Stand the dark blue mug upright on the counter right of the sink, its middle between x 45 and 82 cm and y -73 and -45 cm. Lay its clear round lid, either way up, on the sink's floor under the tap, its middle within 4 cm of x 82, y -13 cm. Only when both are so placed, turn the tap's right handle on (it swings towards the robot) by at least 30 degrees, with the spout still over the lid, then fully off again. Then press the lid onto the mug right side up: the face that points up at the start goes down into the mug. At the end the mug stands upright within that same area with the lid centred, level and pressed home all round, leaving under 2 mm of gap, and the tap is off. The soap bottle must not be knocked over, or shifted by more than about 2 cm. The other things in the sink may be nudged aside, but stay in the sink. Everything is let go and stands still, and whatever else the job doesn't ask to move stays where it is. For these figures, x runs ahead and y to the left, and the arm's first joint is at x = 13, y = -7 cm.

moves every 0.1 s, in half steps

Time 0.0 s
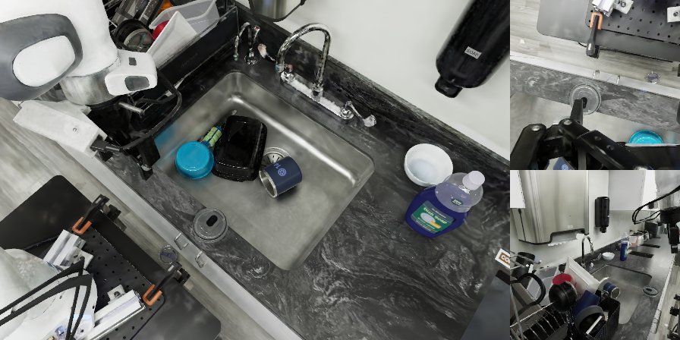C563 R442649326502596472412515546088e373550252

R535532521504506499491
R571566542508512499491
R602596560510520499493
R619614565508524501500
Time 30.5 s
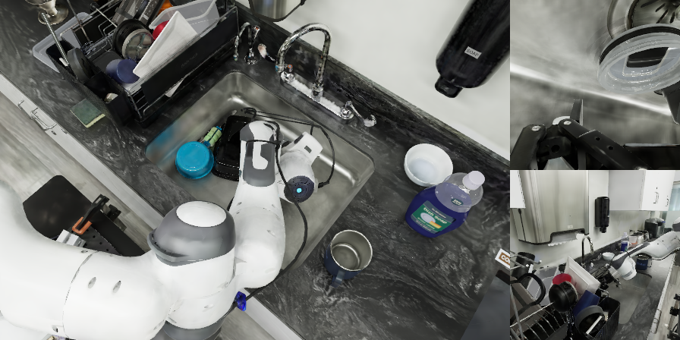C563 R520748404498565576400501496089e476638280

R498486484
R500472472
R501454455494502503500
R501436441488504502500
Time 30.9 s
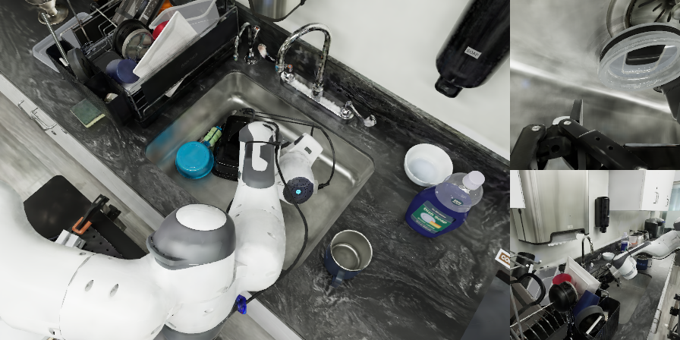C563 R521746402499565576400501498089e477636278

R500422429482506503500e509366480
R496418422476506504500
R493426422474506504500
R491434425474506504500
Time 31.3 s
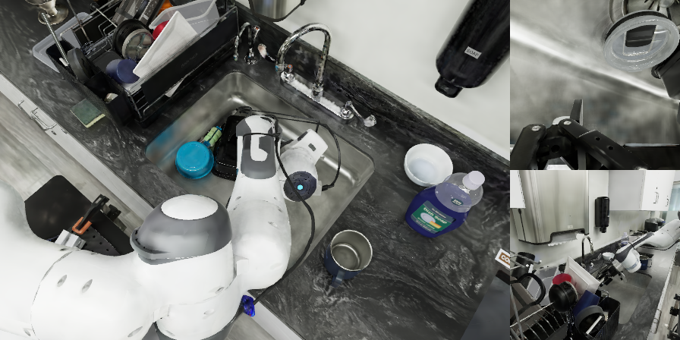C563 R522735395502569572400501502089e478621275

R490450435476506504500
R490462445478506503500
R490476457482506503500
R491484469486504502500
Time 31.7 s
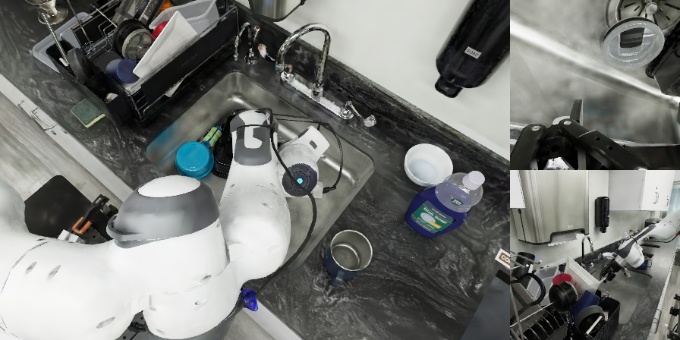C563 R522729389503574567400500504089e477609275

R493490479490504501500
R495496482492502501500
R498498486494502501500
R498500488494502503500
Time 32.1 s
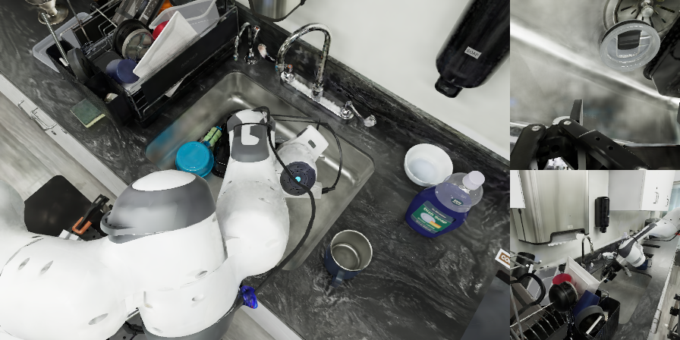C563 R521729388503575566400501504089e476607276

R501498490494502503500
R501498490494502503500
R499498492
R497496494
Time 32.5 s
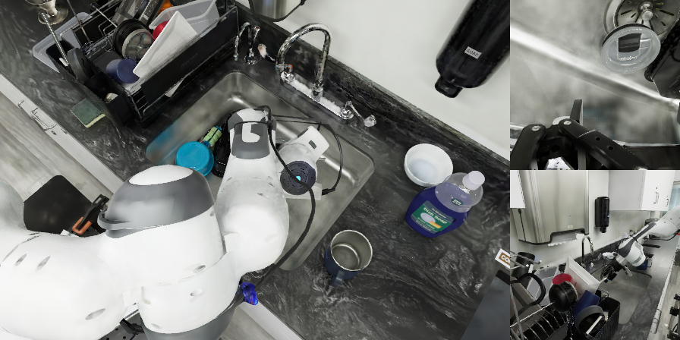C563 R521729387504576565400500506089e476606276

R495498497
hold
hold
R498504500
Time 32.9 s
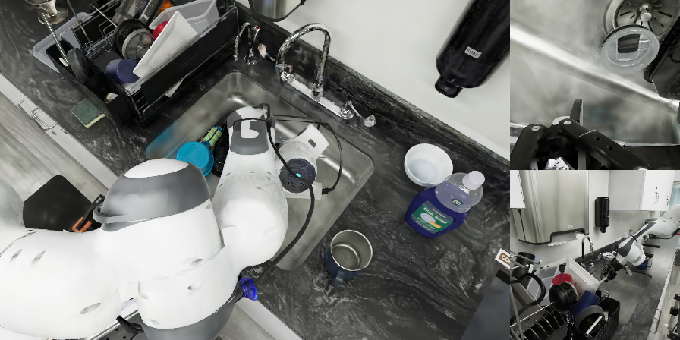C563 R521728386504577564400500505089e475604277

hold
hold
hold
hold
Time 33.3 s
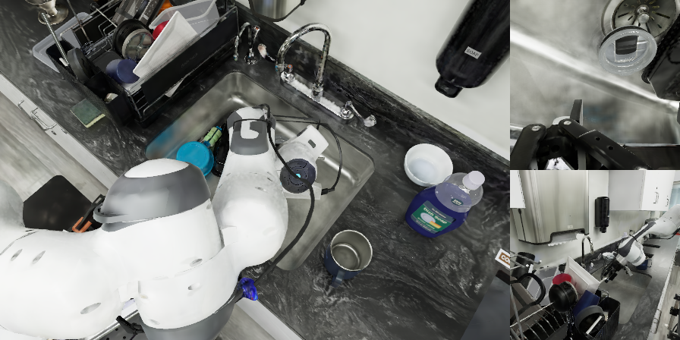C563 R521729386503577564400500505089e475604277

hold
R504500501
R504500501
R504500501
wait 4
R523464491504504499472
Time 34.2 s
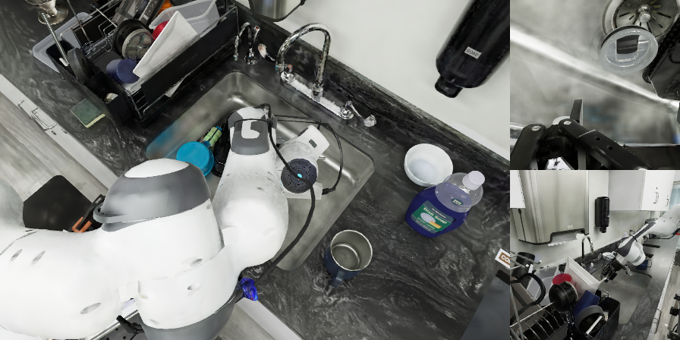C563 R521728386503577564400500505087e475603277

R547426479506508499472
R568392466506512499474
R576370454506514499483
R578364454504512499493
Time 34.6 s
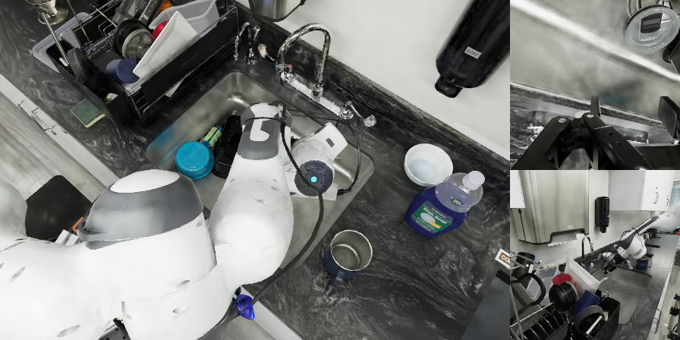C563 R533715383508574567401500511060e474599272

R577366458502512502500
R582380470502512502500
R592390480502512502500
R607406498502510500500
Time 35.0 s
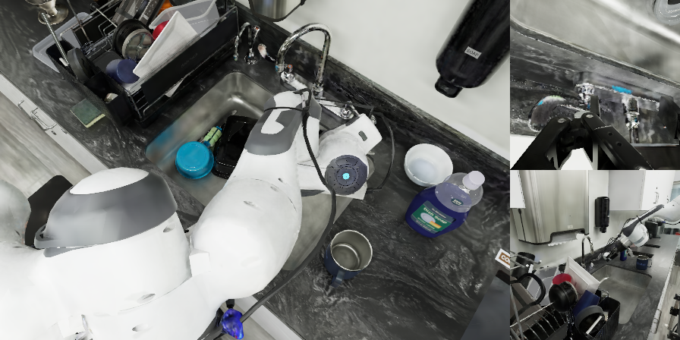C563 R547697378512572568401500517061e470590268

R619418511502510500500
R621444525502508500500
R620466535502508500500
R593506541500506500500
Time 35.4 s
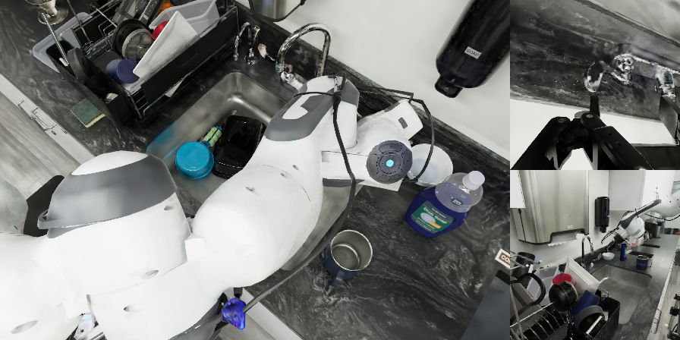C563 R563686380514571569402500520061e471591273

R567540545
R545564542
R532574538
R529566530
